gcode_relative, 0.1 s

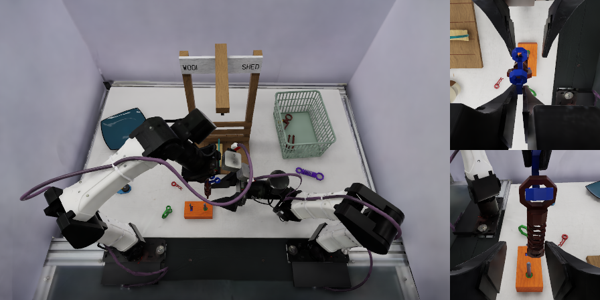R 138 37 181, -1 100 6, 100 1 -3, 46. L 149 67 270, 1 -47 -88, -100 -2 0, 6. Camera -165 14 956, 51 -1 -86, 0 -100 1

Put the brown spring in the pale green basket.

T1 G91 G1 X-0.5 Y1.3 Z0.6 A-0.1 B0.1 C-0.1 S46.4
T2 G91 G1 X0.0 Y0.0 Z0.0 A0.0 B0.0 C0.0 S0.0
